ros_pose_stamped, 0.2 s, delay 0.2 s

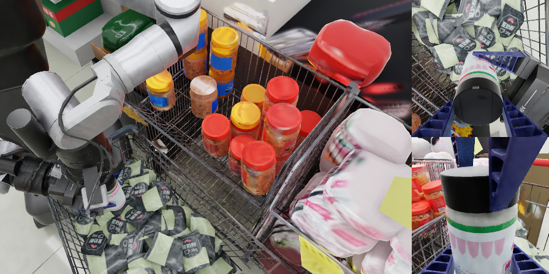R 314 180 213, 50 87 -4, 87 -50 0, 55. L 307 169 286, -1 0 -100, -10 -100 0, 54. Camera 700 262 1001, -50 19 -84, 35 94 1
right_pose: {position: {x: 0.3138, y: 0.1802, z: 0.2131}, orientation: {x: -0.624, y: -0.362, z: -0.600, w: 0.347}}
right_gripper: {position: 0.0547}
left_pose: {position: {x: 0.3067, y: 0.1691, z: 0.2860}, orientation: {x: -0.999, y: 0.049, z: 0.003, w: 0.002}}
left_gripper: {position: 0.0543}

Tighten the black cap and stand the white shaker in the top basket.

right_pose: {position: {x: 0.3137, y: 0.1802, z: 0.2129}, orientation: {x: -0.624, y: -0.362, z: -0.600, w: 0.347}}
right_gripper: {position: 0.0133}
left_pose: {position: {x: 0.3049, y: 0.1708, z: 0.2847}, orientation: {x: -0.968, y: 0.251, z: 0.006, w: 0.003}}
left_gripper: {position: 0.0501}
